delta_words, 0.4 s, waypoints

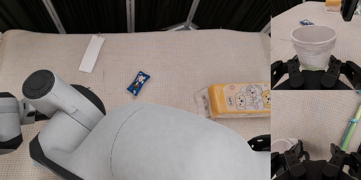R -199 696 154, -1 100 -1, 26 -1 -96, 70. L -245 786 232, 82 50 26, 31 -1 -95, 55. Camera 852, 0 93 36, 100 0 0

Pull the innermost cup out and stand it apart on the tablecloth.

R left 36 down 1 away 34 tipaway 1 cw 1 open 1 L left 9 down 12 near 6 tipaway 2 cw 2 tipright 7 open 1
